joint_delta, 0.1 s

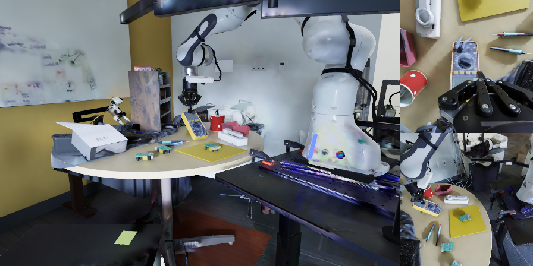R joints -3 41 5 -89 -3 129 7, 705 11 141, 0 2 -100, 11 99 2, 1. Camera -335 761 304, 77 -60 -21, -62 -79 -1

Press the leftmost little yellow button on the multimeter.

R506503494507492493509499
